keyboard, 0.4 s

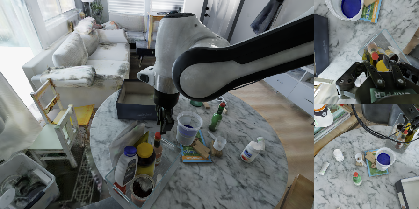R 45 386 374, 0 100 1, 21 1 -98, 44. Camera 607, 5 61 79, 100 -8 0

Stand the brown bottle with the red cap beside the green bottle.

-
